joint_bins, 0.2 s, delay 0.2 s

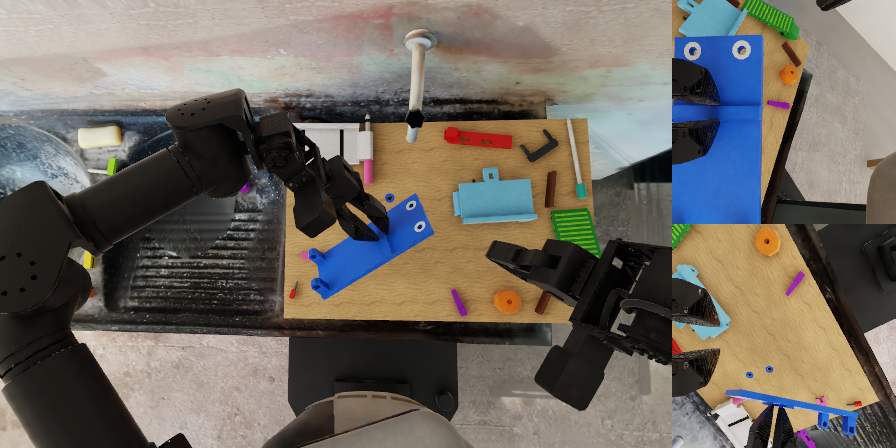R joints 62 -90 -79 -144 -11 -7 76, 304 -190 265, 18 32 -93, 45 81 37, 21. L joints 80 143 67 -90 38 -29 -62, 350 -17 180, -45 -56 -69, -49 81 -33, 14. Camera 281 -5 890, 12 9 -99, 1 -100 -9

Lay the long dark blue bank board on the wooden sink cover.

128 128 128 128 128 128 128 62 112 143 118 130 103 124 129 0
